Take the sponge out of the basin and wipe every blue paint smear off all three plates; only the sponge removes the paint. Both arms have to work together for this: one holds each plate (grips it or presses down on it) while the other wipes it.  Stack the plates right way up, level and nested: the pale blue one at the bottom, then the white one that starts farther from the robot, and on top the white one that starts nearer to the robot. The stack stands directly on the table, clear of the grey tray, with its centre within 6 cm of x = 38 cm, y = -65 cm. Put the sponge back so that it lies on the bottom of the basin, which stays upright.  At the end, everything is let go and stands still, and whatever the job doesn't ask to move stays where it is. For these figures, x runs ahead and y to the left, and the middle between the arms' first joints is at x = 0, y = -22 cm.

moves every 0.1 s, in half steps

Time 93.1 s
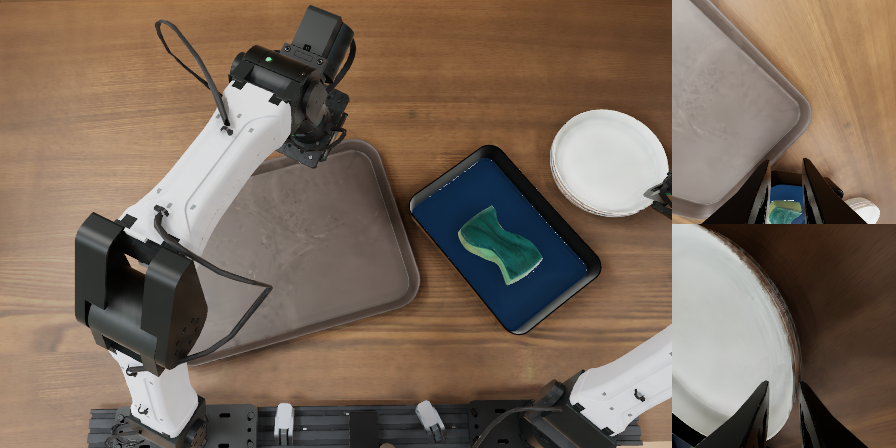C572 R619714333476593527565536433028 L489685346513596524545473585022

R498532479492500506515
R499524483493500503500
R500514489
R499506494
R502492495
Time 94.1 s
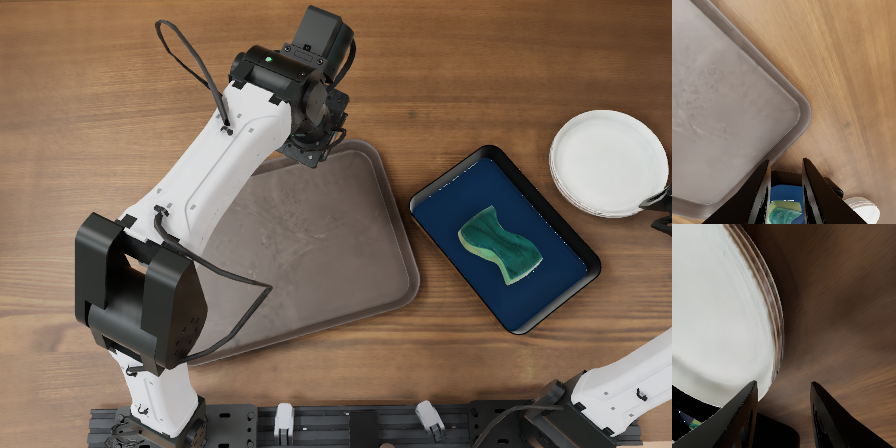C572 R617711326468593519561535429035 L489685346513596524545473585022

R542382512514500483500
R535406511513500484500
R522436510510498487500
R517454510508498488500
R516458511508500488500
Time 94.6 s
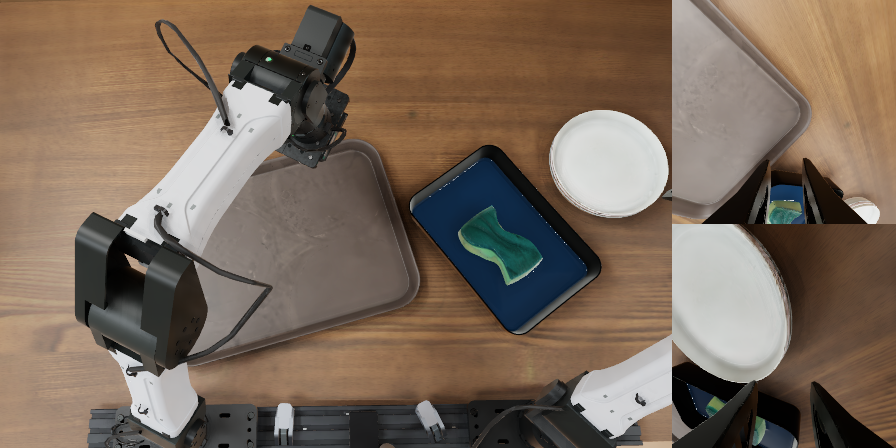C572 R620702326470593521562536430035 L489685346513596524545473585022

R518458512508500488500
R516458511508500488500
R516458511508500488500
R515464509507500491500
R511476504506500493500
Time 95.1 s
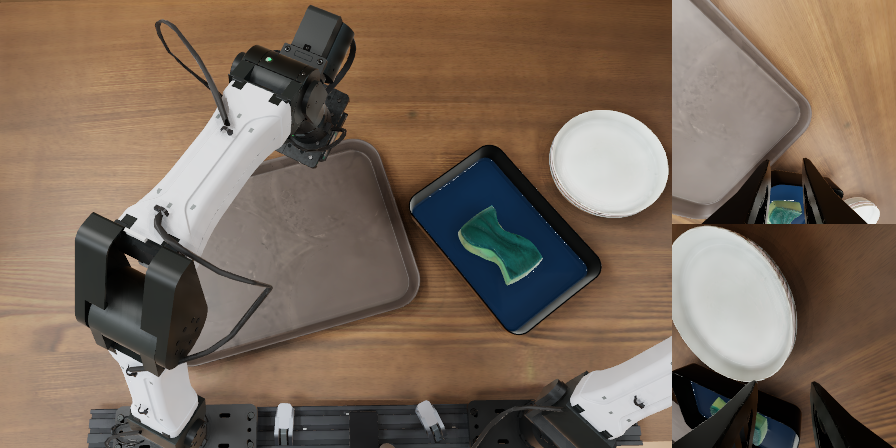C572 R622697328474593524564536432035 L489685346513596524545473585022

R504492500
hold
R498504496
R497504499
R497504499
R497504499
R497504497
R497504497
R497504497
R497504497
R497504497
R497504497
hold
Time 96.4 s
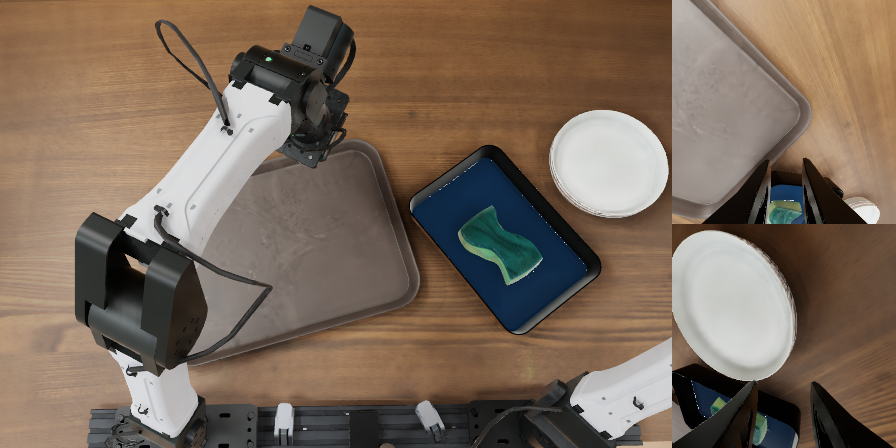C572 R622697328474593524564535432035 L489685346513596524545473585022

hold
hold
hold
hold
hold
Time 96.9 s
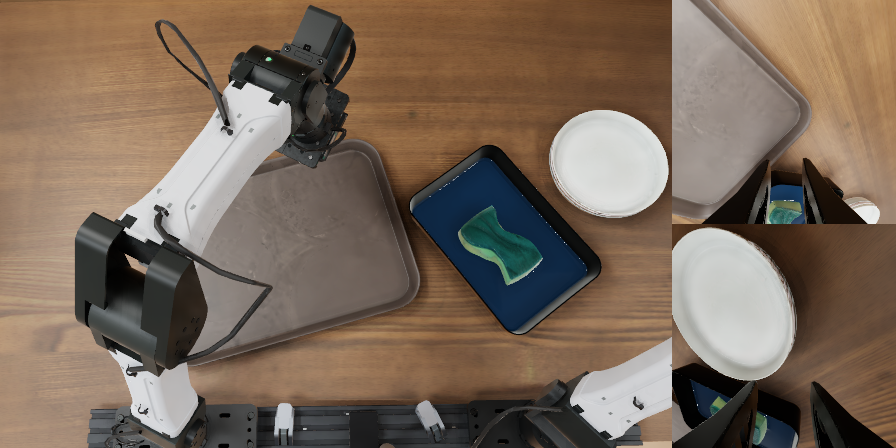C572 R622697327474593524564535432035 L489685346513596524545473585022

hold
hold
hold
hold
hold
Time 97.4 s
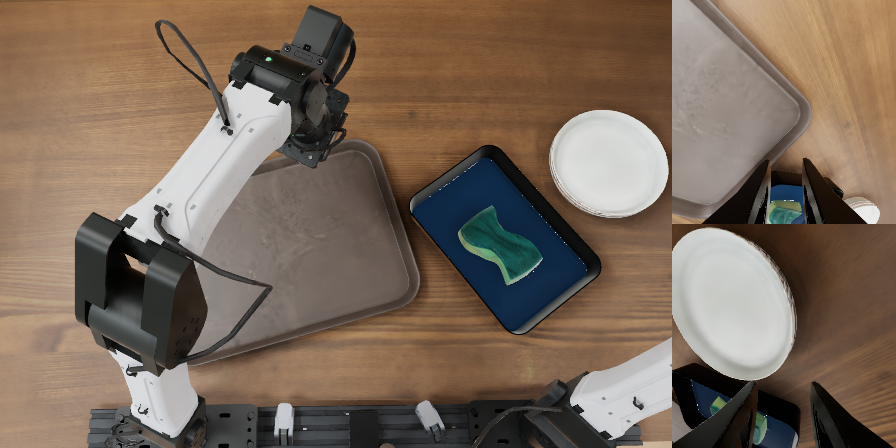C572 R622697327474593524564535432035 L489685346513596524545473585022

done
